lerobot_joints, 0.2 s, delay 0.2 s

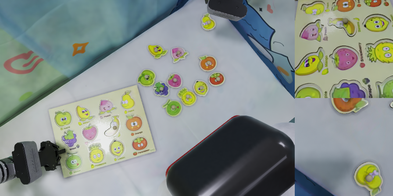R joints 47 67 -142 -60 -96 -65 70, 385 -400 63, 8 -11 -99, 80 60 0, 24. L joints -35 -91 89 32 108 89 -43, 308 273 18, -10 -49 -87, -90 42 -13, 0. Camera 164 45 864, 14 -10 -99, -61 -80 0
{"right_j1.pos": 47.2, "right_j2.pos": 67.2, "right_j3.pos": -142.4, "right_j4.pos": -59.9, "right_j5.pos": -96.2, "right_j6.pos": -64.7, "right_j7.pos": 70.1, "right_grip.pos": 37, "left_j1.pos": -35.4, "left_j2.pos": -91.0, "left_j3.pos": 88.6, "left_j4.pos": 31.8, "left_j5.pos": 108.2, "left_j6.pos": 89.3, "left_j7.pos": -43.2, "left_grip.pos": 0}

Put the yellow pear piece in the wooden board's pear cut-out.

{"right_j1.pos": 44.8, "right_j2.pos": 69.1, "right_j3.pos": -145.0, "right_j4.pos": -66.9, "right_j5.pos": -101.4, "right_j6.pos": -61.0, "right_j7.pos": 77.6, "right_grip.pos": 37, "left_j1.pos": -35.4, "left_j2.pos": -91.0, "left_j3.pos": 88.6, "left_j4.pos": 31.8, "left_j5.pos": 108.2, "left_j6.pos": 89.3, "left_j7.pos": -43.2, "left_grip.pos": 0}
